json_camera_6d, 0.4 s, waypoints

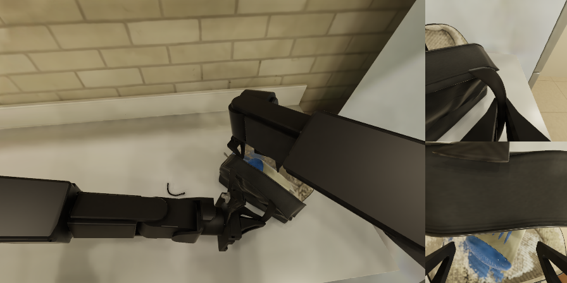R 124 53 505, 18 76 62, 81 24 -53, 99. L 103 179 427, 96 13 24, 8 70 -71, 8. Base. Camera 569, 0 -63 -78
{"right": {"position": [0.124, 0.053, 0.505], "rotation": [0.553, -0.601, 0.577, 0.813, 0.240, -0.530], "gripper": 0.099}, "left": {"position": [0.103, 0.179, 0.427], "rotation": [0.260, -0.699, -0.666, 0.078, 0.703, -0.707], "gripper": 0.008}, "base": [0.000, 0.000, 0.000]}

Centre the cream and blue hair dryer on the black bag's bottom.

{"right": {"position": [0.125, 0.054, 0.507], "rotation": [0.560, -0.627, 0.542, 0.802, 0.247, -0.543], "gripper": 0.100}, "left": {"position": [0.104, 0.179, 0.427], "rotation": [0.258, -0.700, -0.666, 0.075, 0.702, -0.708], "gripper": 0.000}, "base": [0.000, 0.000, 0.001]}
